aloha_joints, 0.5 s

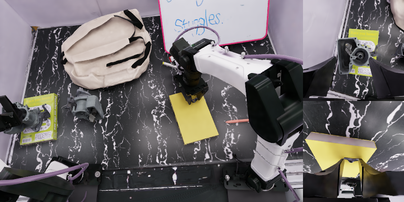R joints 33 116 82 -56 0 6, 285 -119 34, 0 -1 -100, 45 -89 1, 37. L joints 65 59 43 -32 33 37, 181 518 155, 74 29 -61, 29 -95 -9, 82. Camera 9 -19 717, 36 8 -93, 2 -100 -8
[1.129, 1.036, 0.758, -0.551, 0.577, 0.653, 0.95, 0.578, 2.026, 1.428, -0.979, -0.008, 0.111, 0.43]

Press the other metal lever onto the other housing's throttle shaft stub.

[1.104, 0.851, 0.718, -0.812, 0.605, 0.647, 0.94, 0.576, 2.032, 1.423, -0.972, -0.019, 0.109, 0.00]
